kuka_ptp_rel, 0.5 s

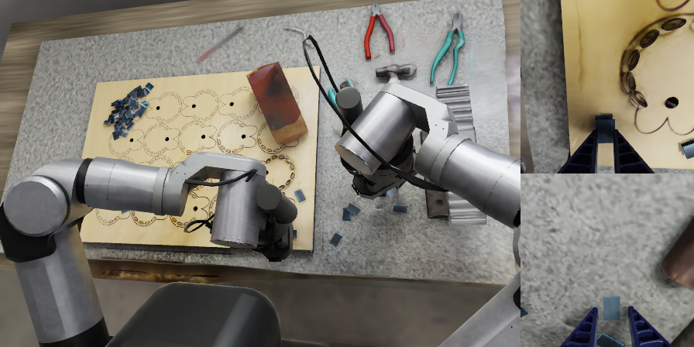R joints 73 -151 -87 -101 -108 79 -69, 368 -207 13, 0 0 -100, 54 -84 0, 26. L joints 59 177 90 -111 112 69 -97, 270 -15 34, 0 1 -100, 100 8 0, 14. Camera 143 -203 870, 28 29 -92, 8 -96 -27

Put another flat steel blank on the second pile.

R: PTP_REL {A1 0.07, A2 0.46, A3 0.01, A4 -0.58, A5 0.32, A6 -0.48, A7 0.26}
R: GRIP(0.0)
L: PTP_REL {A1 0.07, A2 0.00, A3 0.04, A4 -0.05, A5 -0.05, A6 0.01, A7 0.12}
L: GRIP(26.8)
